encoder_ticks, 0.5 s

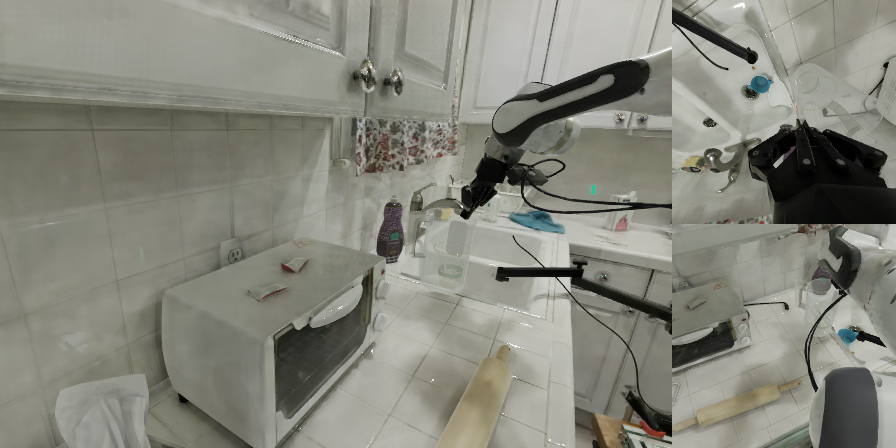R joints -69 0 19 -112 12 131 -19, 444 -466 239, 33 -15 -93, 59 81 8, 4. Camera 484 503 471, 31 -90 -29, -94 -34 4
1267,2052,2269,777,2188,3534,1831,4

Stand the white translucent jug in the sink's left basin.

1248,2163,2242,922,2146,3478,1821,0
